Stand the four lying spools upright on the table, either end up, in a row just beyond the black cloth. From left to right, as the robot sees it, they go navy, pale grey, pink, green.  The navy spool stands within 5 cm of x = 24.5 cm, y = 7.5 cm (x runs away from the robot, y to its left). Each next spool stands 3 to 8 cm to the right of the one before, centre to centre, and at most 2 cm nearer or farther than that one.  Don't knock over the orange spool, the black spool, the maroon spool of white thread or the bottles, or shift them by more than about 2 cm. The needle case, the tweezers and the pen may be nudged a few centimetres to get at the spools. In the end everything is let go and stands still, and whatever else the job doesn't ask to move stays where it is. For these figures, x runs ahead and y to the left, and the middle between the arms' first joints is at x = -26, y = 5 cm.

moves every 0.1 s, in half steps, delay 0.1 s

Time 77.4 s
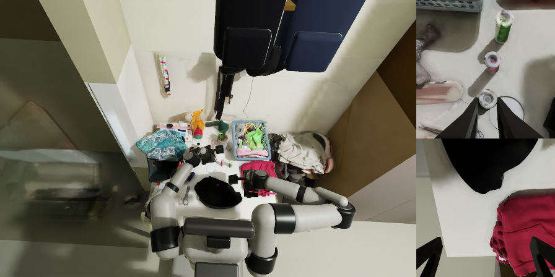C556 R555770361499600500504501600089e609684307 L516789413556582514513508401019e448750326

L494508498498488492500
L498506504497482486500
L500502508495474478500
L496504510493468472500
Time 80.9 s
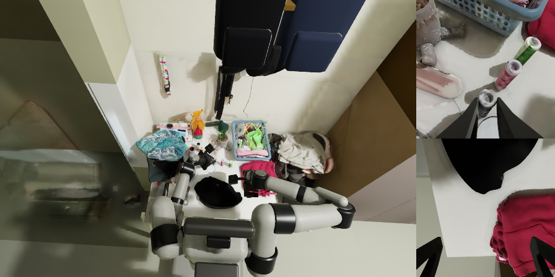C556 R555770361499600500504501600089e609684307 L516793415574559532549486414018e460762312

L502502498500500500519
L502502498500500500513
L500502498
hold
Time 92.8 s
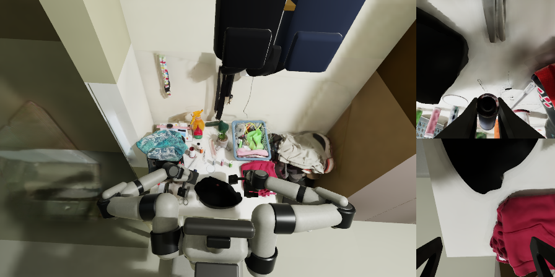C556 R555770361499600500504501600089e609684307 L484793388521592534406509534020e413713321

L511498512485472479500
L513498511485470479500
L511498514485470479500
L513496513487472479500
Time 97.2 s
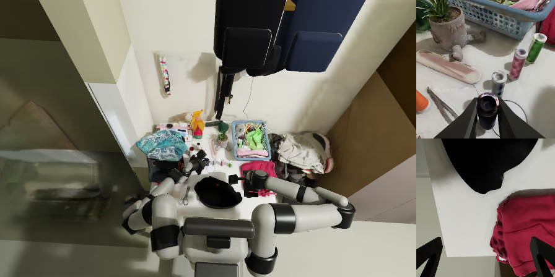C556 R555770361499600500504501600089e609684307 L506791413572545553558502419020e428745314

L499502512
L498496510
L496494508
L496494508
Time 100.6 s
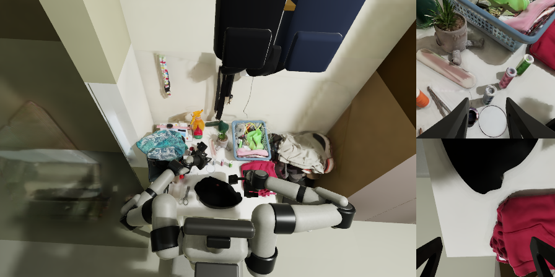C556 R555770361499600500504501600089e609684307 L507777412569554548563487424037e425740318

L474472493495510518500
L464494492501514522500
L469508489501514518500
L479508487501512514500
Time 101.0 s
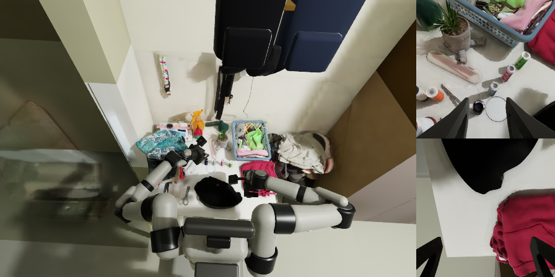C556 R555770361499600500504501600089e609684307 L502770413566562543559492420037e422732323

L483506487499512512500
L483506489501510512500
L486502495502508510500
L488506491500510508500
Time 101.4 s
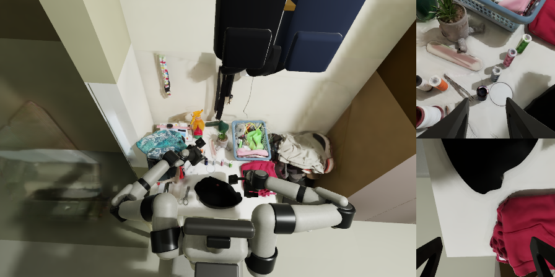C556 R555770361499600500504501600089e609684307 L498772411563567538555496416037e419728323

L496504492498506506500
L492502496500504506500
L490506494500506508500
L490508492498506508500
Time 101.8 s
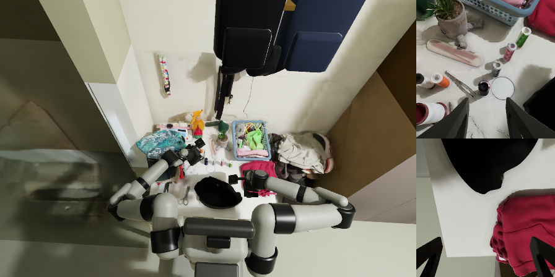C556 R555770361499600500504501600089e609684307 L497772410562570536551499414037e418726323

L496504496
hold
L500504494
L500504494
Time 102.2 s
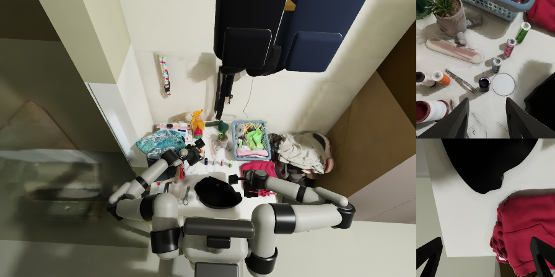C556 R555770361499600500504501600089e609684307 L496772410561571535550500413037e417724323

L500506494
L502504496
hold
hold
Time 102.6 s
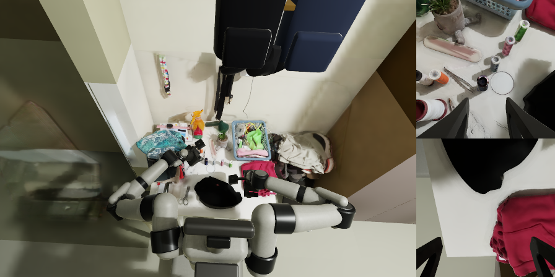C556 R555770361499600500504501600089e609684307 L496772409561571534549500413037e417724323

hold
hold
hold
hold
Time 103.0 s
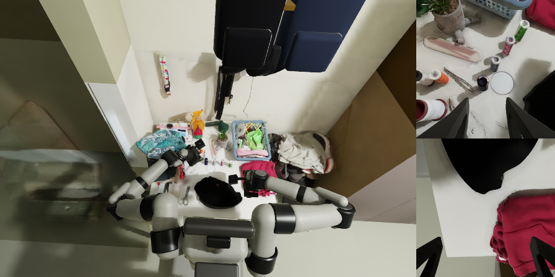C556 R555770361499600500504501600089e609684307 L496772409561571534549500413037e417724323

hold
hold
hold
hold
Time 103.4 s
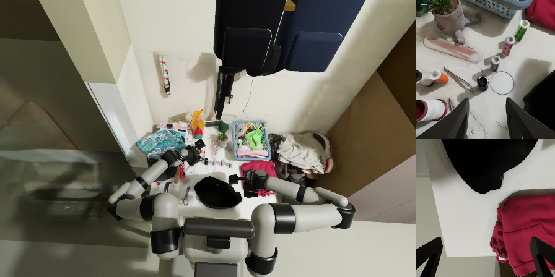C556 R555770361499600500504501600089e609684307 L496772409561571534549500413037e417724323

hold
hold
hold
hold
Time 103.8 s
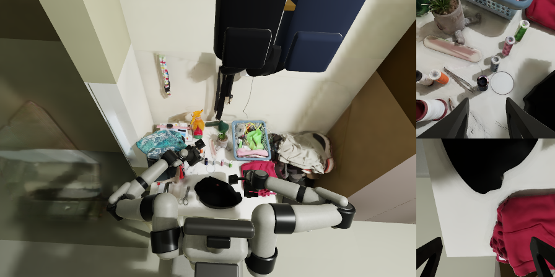C556 R555770361499600500504501600089e609684307 L496772409561571534549500413037e417724323

done
